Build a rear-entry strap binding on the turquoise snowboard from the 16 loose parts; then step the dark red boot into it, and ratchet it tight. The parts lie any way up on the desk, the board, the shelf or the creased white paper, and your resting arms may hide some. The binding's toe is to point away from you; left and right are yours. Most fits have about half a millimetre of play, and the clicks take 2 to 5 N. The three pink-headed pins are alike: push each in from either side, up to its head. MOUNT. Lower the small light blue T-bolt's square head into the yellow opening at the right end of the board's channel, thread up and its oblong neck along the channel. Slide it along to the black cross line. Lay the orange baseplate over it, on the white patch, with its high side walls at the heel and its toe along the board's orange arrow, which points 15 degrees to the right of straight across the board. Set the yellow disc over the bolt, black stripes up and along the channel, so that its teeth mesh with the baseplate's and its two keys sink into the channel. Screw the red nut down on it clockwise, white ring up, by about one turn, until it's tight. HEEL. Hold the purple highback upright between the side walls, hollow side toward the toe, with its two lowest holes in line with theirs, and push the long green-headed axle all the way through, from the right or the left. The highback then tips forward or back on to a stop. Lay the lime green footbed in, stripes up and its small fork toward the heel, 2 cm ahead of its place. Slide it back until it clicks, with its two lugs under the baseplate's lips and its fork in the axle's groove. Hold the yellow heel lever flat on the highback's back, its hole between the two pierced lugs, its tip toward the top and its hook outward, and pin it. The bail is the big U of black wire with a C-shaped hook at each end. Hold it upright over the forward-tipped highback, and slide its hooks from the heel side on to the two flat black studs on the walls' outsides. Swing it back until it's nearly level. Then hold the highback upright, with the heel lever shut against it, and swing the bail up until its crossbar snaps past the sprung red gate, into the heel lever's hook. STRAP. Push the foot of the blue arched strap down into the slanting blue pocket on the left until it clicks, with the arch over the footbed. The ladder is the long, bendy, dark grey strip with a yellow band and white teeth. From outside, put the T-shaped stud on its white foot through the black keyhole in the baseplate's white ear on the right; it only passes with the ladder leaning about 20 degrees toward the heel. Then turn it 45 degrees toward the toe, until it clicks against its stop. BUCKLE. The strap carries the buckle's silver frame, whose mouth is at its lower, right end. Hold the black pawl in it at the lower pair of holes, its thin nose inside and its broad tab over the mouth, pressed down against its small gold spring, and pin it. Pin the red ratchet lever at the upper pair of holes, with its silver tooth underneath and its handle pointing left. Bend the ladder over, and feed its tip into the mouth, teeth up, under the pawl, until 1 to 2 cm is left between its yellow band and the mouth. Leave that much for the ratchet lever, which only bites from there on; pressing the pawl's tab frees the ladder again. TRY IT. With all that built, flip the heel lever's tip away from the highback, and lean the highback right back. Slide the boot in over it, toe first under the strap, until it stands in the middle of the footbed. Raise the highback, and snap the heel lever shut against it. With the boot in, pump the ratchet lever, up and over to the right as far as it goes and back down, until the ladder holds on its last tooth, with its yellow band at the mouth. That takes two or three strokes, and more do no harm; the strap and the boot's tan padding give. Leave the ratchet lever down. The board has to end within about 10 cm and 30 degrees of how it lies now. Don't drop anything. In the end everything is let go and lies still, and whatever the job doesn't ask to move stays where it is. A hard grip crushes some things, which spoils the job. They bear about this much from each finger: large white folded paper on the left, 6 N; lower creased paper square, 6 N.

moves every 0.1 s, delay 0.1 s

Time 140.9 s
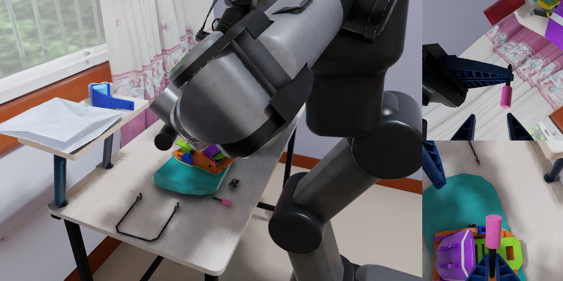C529 R491591485453579461426489566005e572536555 L491581467512518598445583491027e501536342

R498498499 L483502508504504518500e487504514
L492501504502502509500e490498508
L497500502
hold
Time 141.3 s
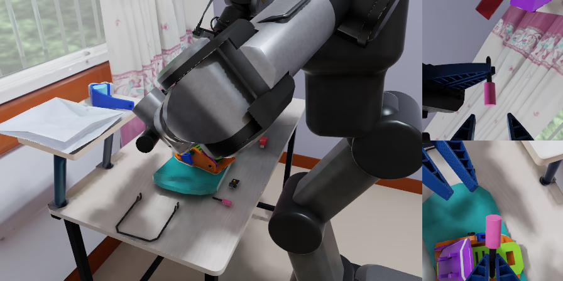C529 R489589484451577460430493571005e572537555 L484582470514515598422563501027e496539348

hold
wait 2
L501501509499501499500
L502502518498503499500
L504501525498504500500
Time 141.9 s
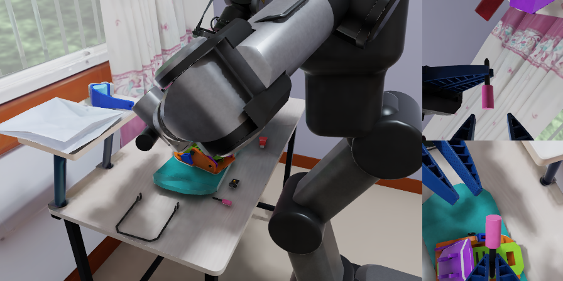C529 R489589484451577460430493571005e572537555 L484582472515517597423564501027e495539350

L503502526499503500500
L504501520
L503502512e489496512
L501501506500500500474e492493507
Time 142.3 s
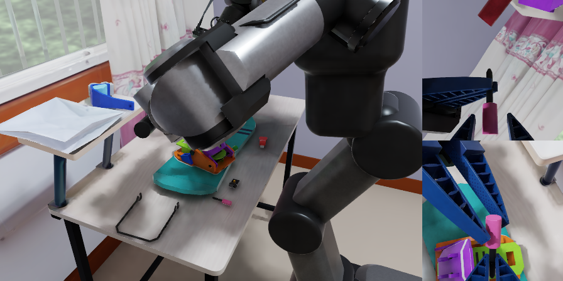C529 R489589484451577460430493571005e572537555 L485583481518517597423564503027e491540356

L500501501499500500474
L500500500499500500488
L500501500499500500489
L500501500500500500489
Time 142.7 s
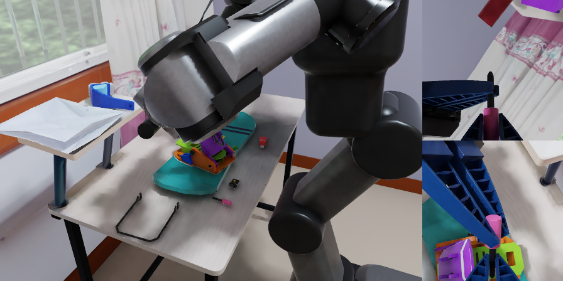C529 R489589484451577460430493571005e572537555 L485583482518518597423564502012e489539358

L500500500500500500489
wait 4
R500500500500500500514
R500500500500500500514
R500500500500500500509
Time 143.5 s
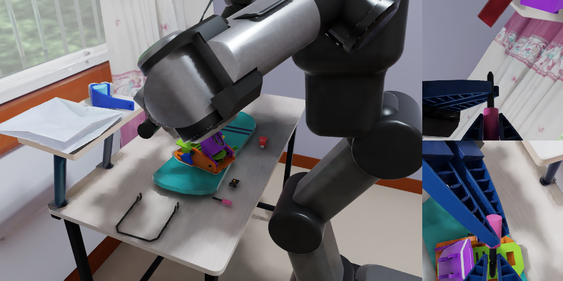C529 R489589484451577460430493571008e572537555 L485583482518518597423564502012e489539358

hold
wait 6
R502495503 L498500495496496504490
R505491505 L497500490492492507490
R509482510 L495498482485486511490
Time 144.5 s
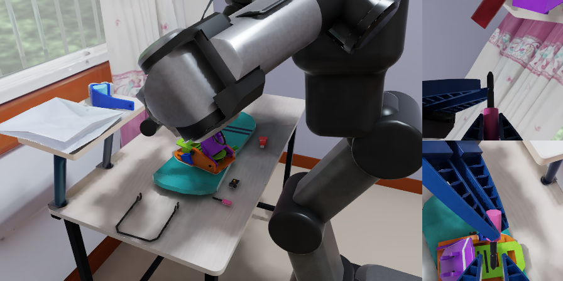C529 R490588484451577459430494571017e572537555 L485584481515521596422562499012e489538356

R513475513 L493498475480482515490
R513484520500504501517 L494495472479483513490
R512496525499508501517 L493495471479484510490
R514524535498511501509 L493494471481489505490e503488494
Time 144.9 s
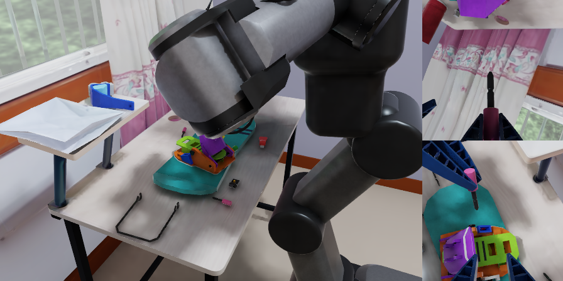C529 R495581490449576461433494574028e581529559 L480584470483551584417538460012e494529347

R514543542498514502500 L494494472484494501490e500481495
R519558545497515499500e547511495 L492495471487501495490
R519561546496514499500e542516491 L492495471488507491490
R519562547496515500500 L487495469490513487490
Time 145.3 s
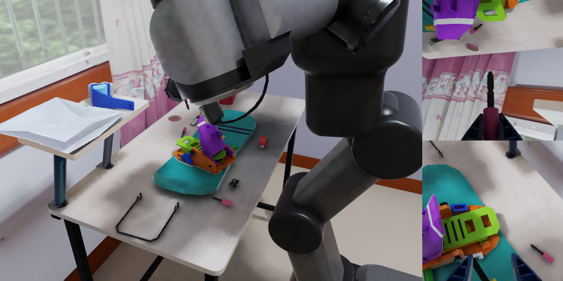C529 R499597507439573468448494585033e598530558 L479583457482570570419530450012e494518345

R519561546496515500500 L489495470492519482490
R518559542496514501500 L487495469494524478490e495494505
R512536524498508500500 L490487478499522479490e494503506
R511536521497508500500 L495478480503530473490
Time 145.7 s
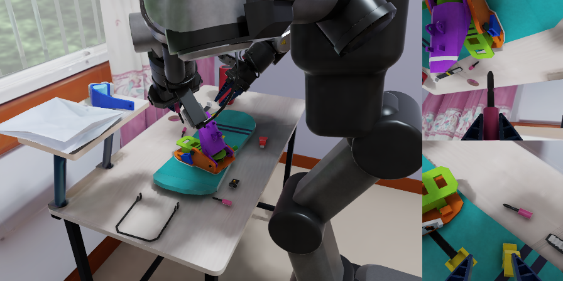C529 R505619524432570477465497594033e608537554 L475587446502581558416533457012e493508345

R504532520497507502500 L498475486506530475490
R509534516498506499500 L499473492508527478490e476527527
R501515506499503500500 L499480499507515487490e484516519
R500505501 L496494504502502497490
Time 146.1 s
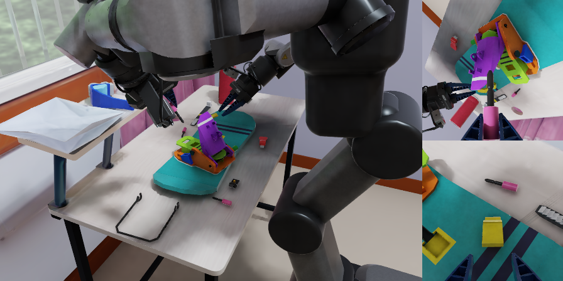C529 R508630531429568480473500596033e609541552 L474582439541575552418555485012e488515351

hold
hold
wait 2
R492507499
R485514496
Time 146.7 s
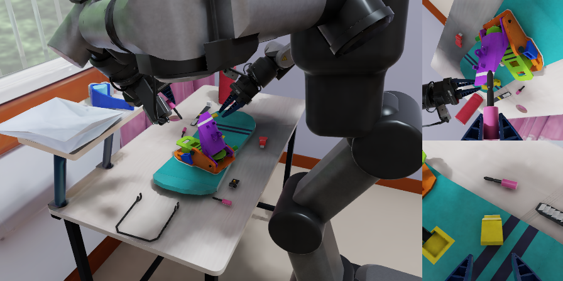C529 R507632531429568481474500597033e608543551 L474581440543574552419557486012e486516353

R480518493
R479520493
R484515495
R489509496
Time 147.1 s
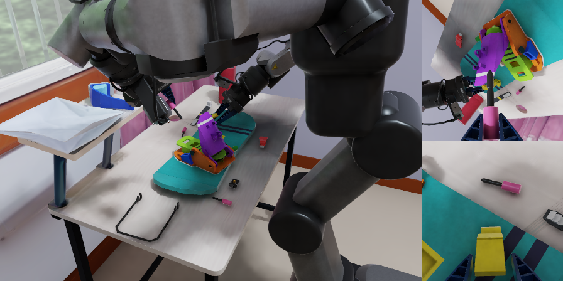C529 R500639529429568481474501597033e602550549 L474581440543574552419557486012e486516353

R494504498500500501467
R498501499500500501467
R500500500500500500481
R501500500500500500482
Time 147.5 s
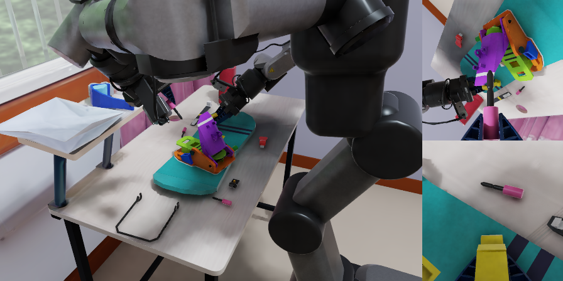C529 R498640528429568481474501597019e600552548 L474581440543574552419557486012e487516352

R501500500500500500482
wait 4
R500495500 L503506503500494497490
R500490500 L505512505500487494490
R501475500502501499490 L511524508500476488490
R503462499503502498490 L513532512500467484490
R506446497504504498490 L518538512501465479490
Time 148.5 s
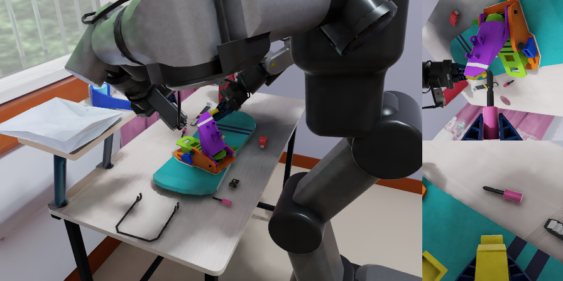C529 R499634528430570483475499597019e604550548 L476588444535569564433566465012e490518349

R511438496505505496490 L519539513502464476490
R518435491503503496490 L520541513504465474490
R524436488501501496490e517469510 L521540515507466473490e523544491
R532440484497497496490e521452512 L519540515508468471490e531556493
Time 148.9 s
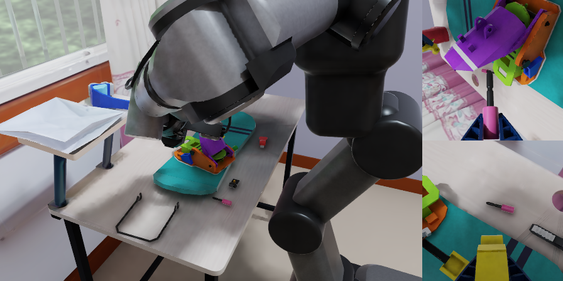C529 R503612526434574490480496598019e611544549 L481602450520558579477581446012e495525344

R535442482494495498490 L518537516511469471490
R538448484490492498490 L514530515509475477490
R539453483486488498490 L515524514507481481490
R537474486483486497490e535486480 L508512512505490490490
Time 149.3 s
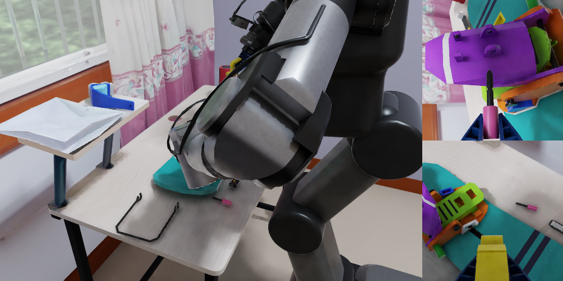C529 R518587517438574475471508595019e622518552 L489618457501542591536584461012e509549343

R535487485478484499490e531515479 L507505508502496496490
R525500489479487501490e518524486 L501500504
R516510492482490502490e507526493 L502499502
R506509498491496501490
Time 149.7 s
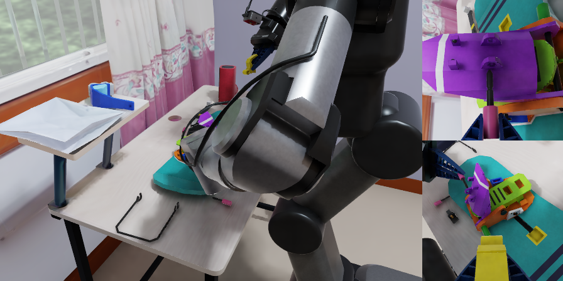C529 R530585511447567448454529584019e630518547 L491620460498539592544583466012e514554345

R499503501
hold
hold
hold
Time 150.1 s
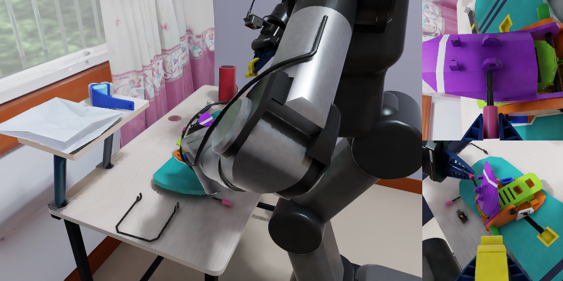C529 R531586511448564444452533581019e630521547 L491620460498539592544583466012e514554345

hold
R491492499497502503490
R482485497495504506490
R466469495491508512490
R454456493487510516490
R449446495485511518490
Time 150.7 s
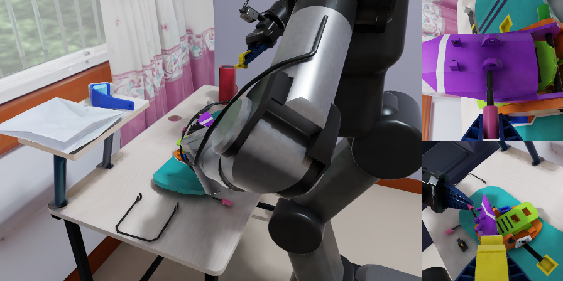C529 R520577510436551443455535582019e629527546 L491620460498539592544583466012e514554345

R449441498483513519490
R451438503481514518490
R453437506480514517490
R453438513477515515490
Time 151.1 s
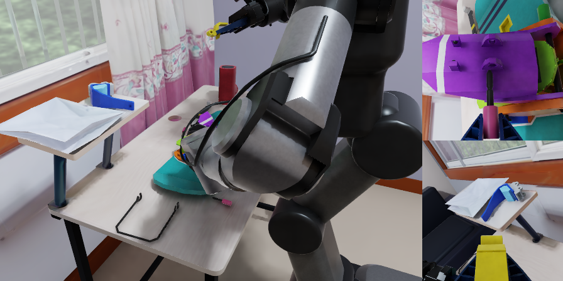C529 R499553512415517450462545581019e624538545 L491620460498539592544583466012e514554345

R454440517474516513490e471521505
R450454521469518506490
R447467519466517501490
R446498505468513491490
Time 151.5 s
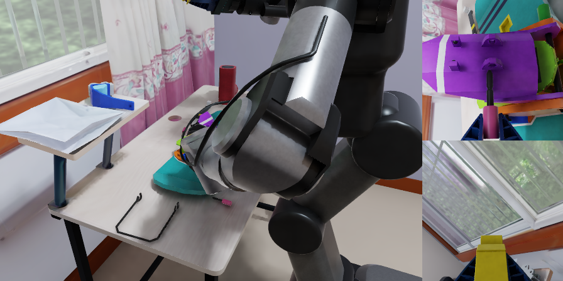C529 R481532520405489472472568568019e614544548 L491620460498539592544583466012e514554345

R447521493469509483490
R457539474477504477490
R465546460483499476490
R478549450488495476490
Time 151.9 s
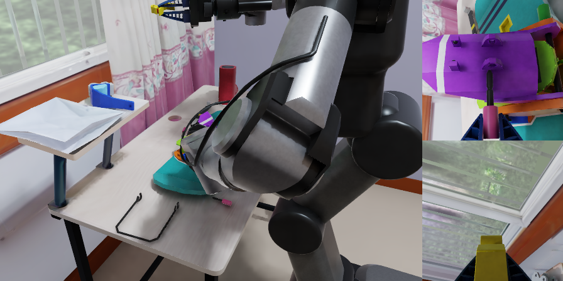C529 R460541521400504492501595532019e589532559 L491620460498539592544583466012e514554345

R488551446492493476490
R499550444496491476490
R506550444499490476490
R516548445502489477490
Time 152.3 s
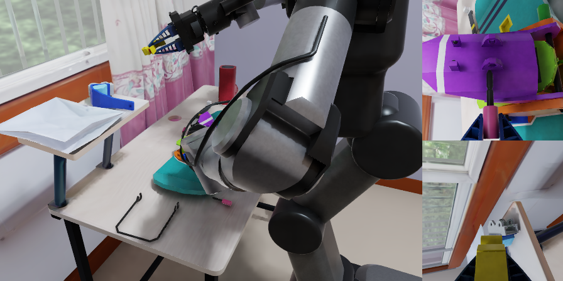C529 R455564499410539481535592519019e568529556 L491620460498539592544583466012e514554345

R523548447504488477490
R532547451507487476490
R539545455509486475490
R548542462511484475490
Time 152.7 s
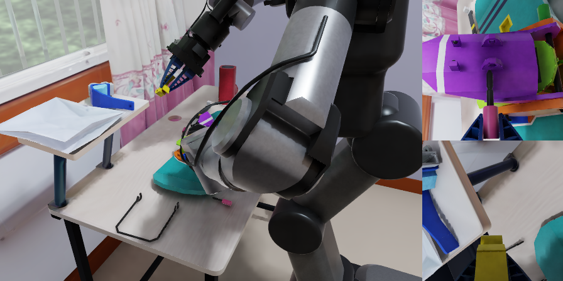C529 R467589475439573470565568534019e550525548 L491620460498539592544583466012e514554345

R553539470513483475490
R560535482517482474490
R564531491520480474490
R554523501519482479490
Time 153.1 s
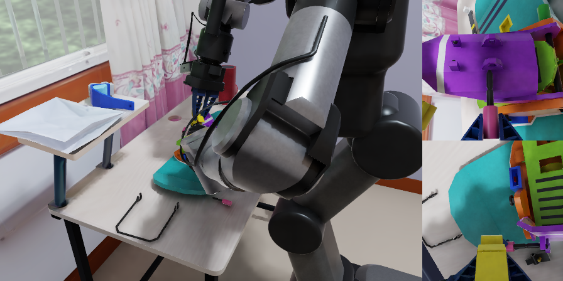C529 R492606465481596478572529563019e536522537 L491620460498539592544583466012e514554345

R543518508516485482490
R523511508510492489490e491507484
R507507505505497496490
R501503502
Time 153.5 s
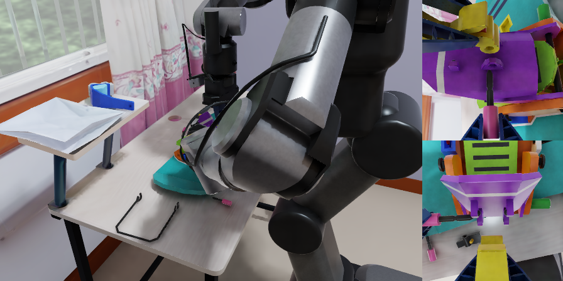C529 R507612468505600496563500578019e529523527 L491620460498539592544583466012e514554345

hold
hold
hold
R500501499497496501490
R499501499495491503490
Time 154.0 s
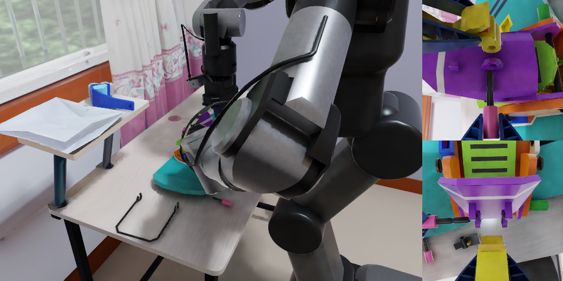C529 R507613468505600496561500579019e529523527 L491620460498539592544583466012e514554345

R498501501497495503490
R498501502
R497502502
R497503502
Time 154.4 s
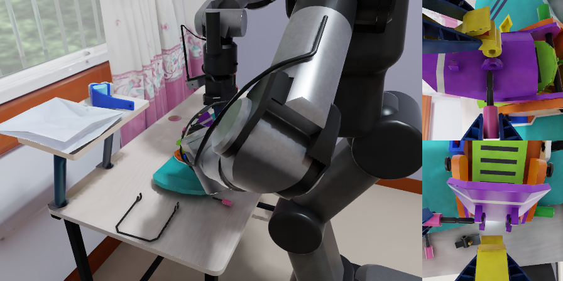C529 R506613468502600493556505582019e531524529 L491620460498539592544583466012e514554345

R498502502
R499501502
R500501502
R501501503
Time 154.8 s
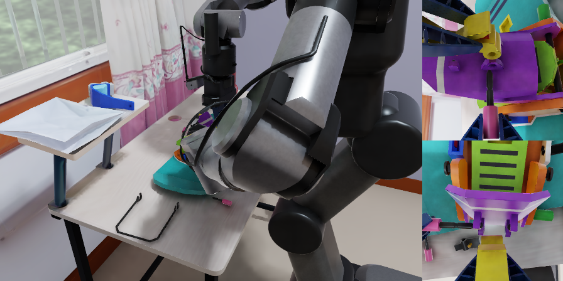C529 R506614469502600493556505583019e531524529 L491620460498539592544583466012e514554345

R500501502501502499490
R498502502502504498490
R498502501503505498490
R497501501503505498490
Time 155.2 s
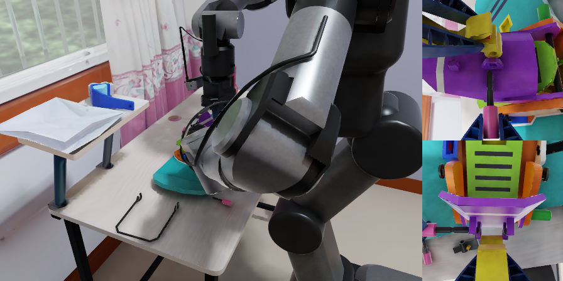C529 R506614470504600494559503581019e531524529 L491620460498539592544583466012e514554345

R497501501502503499490
R496502502
R497502502
R497502502
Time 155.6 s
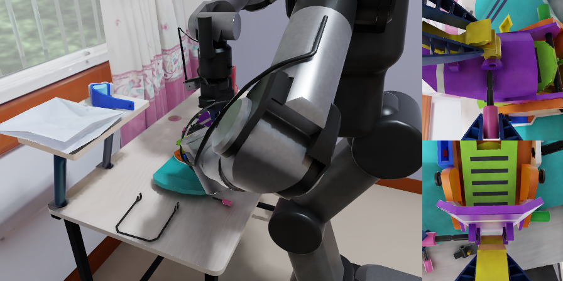C529 R504615470505600496563500578019e529525527 L491620460498539592544583466012e514554345

R497503502
R498503501
hold
hold
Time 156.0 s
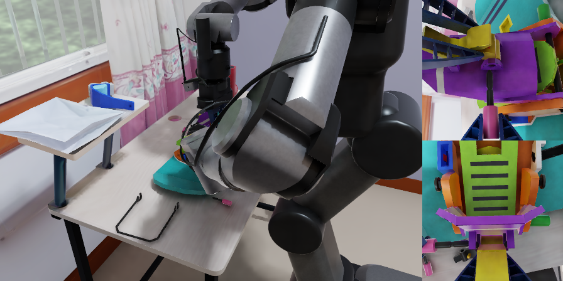C529 R503616471505600497563499578019e530525527 L491620460498539592544583466012e514554345

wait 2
R499500501499499500506 L501501501500501499490
R499500501498499499500 L503502502500502498490
L501502501
L501501502
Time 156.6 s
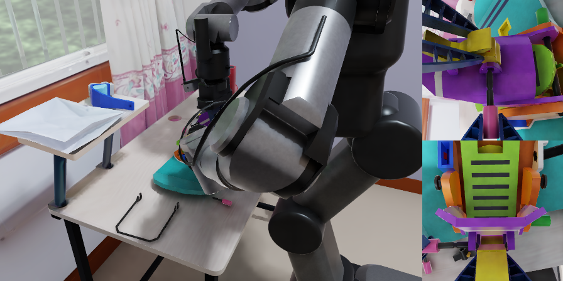C529 R503616471506600495562500579020e530525527 L492621461500539592545582465012e513554345

L502500503
L503500504
L504499505
L504499505
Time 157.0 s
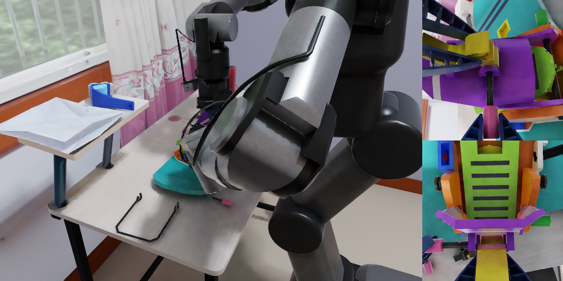C529 R503616471506600495562500579020e530525527 L493621462500539592545582465012e512554346

L504499505
L503500503
L503499503
L504499505
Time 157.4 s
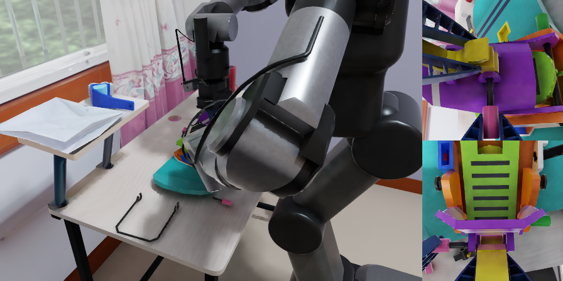C529 R503616471506600495562500579020e530525527 L494621463500539592545582465012e512555346

L505499506
L506499506
L508498507
L500500500500500500490
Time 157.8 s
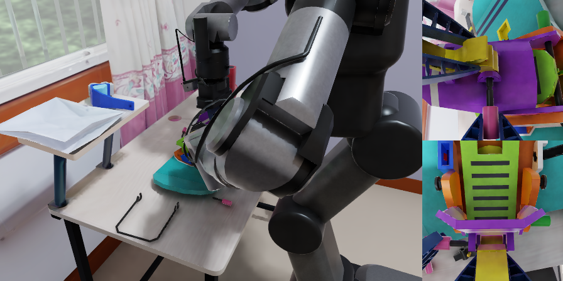C529 R503616471506600495562500579020e530525527 L493621463498540592545582465012e512555346

L500500500
hold
hold
hold
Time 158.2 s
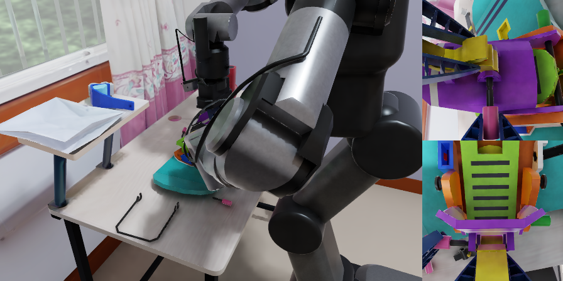C529 R503616471506600495562500579020e530525527 L493621463498540592545582465012e512555347

R500500500500500500508 L502500502
R500501500 L502500502
R500500501 L502500502
R499499501 L502500502
R500499500 L502500502
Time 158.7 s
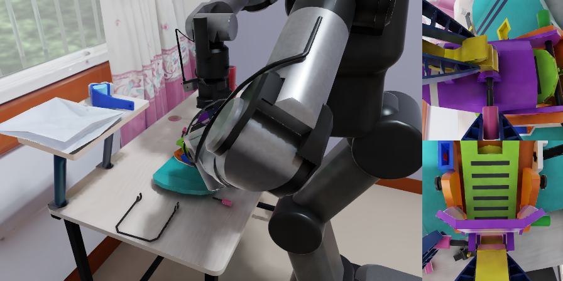C529 R503616471506600495562500579020e530525527 L493621463498540592545582465012e512555347

R500498500 L502500502
R501499500 L502500502
R501500499 L502499502
L502499501
R500501500 L502500501
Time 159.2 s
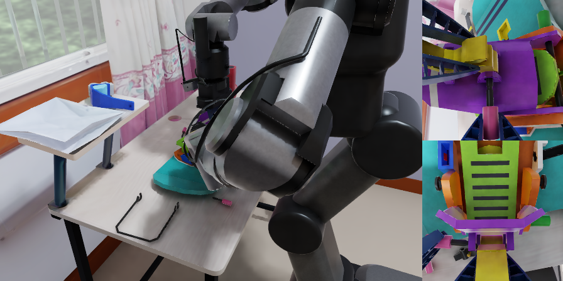C529 R503616471506600495562500579020e530525528 L493621463498540592545582465012e512555347

L502499501
R500499500 L502499501
L502499501
L502499501
L502499501
L502500501
L502500501
L502499501
L502499501
L502499501
R500500500500499500505 L503499503
L504499504
L506499505
L506499505
L507498506
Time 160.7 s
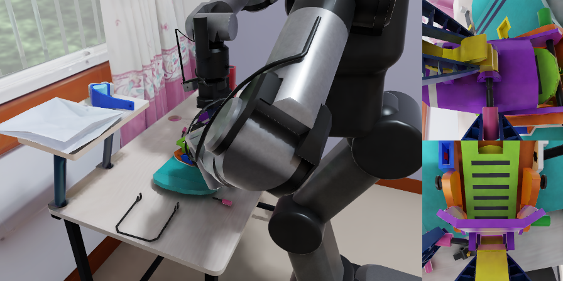C529 R503616471506600495561500579020e530525528 L493622464497541591545582465012e511555347

L509498507
L510498508
L500500500500500500490
L500500500
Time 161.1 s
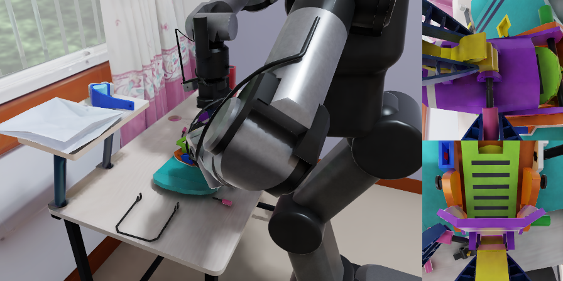C529 R503616471506600495561500579020e530525528 L492622464496541591545582464012e511555347

hold
hold
R499501501500500500508 L502499501
L502499501
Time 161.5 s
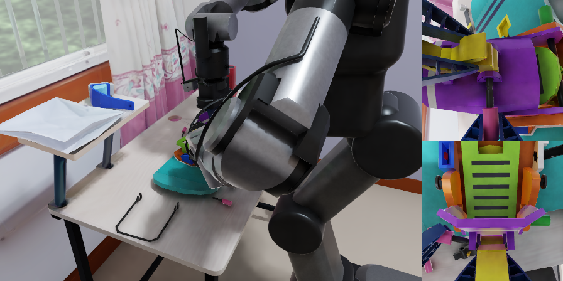C529 R503616471506600494561500579020e530525528 L492622464497541591545582464012e511555347

R499499501 L502499501
R499497501 L502499501
R501498500 L502499501
R502498499 L502499501
R502500499 L502499501
R501502499 L502499501
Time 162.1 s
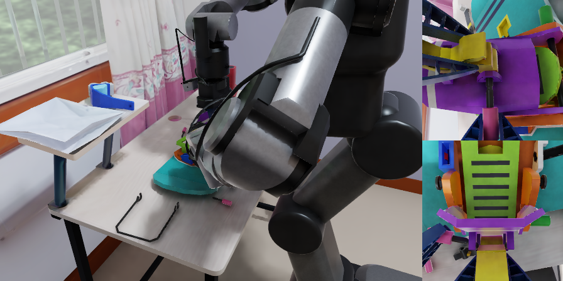C529 R503616471506600494561501579020e530525528 L492622464497541591545582464012e511555347

R500502500 L502499501
R499501501 L502499501
R500500501 L502499501
R501499500 L502499501
L502499501
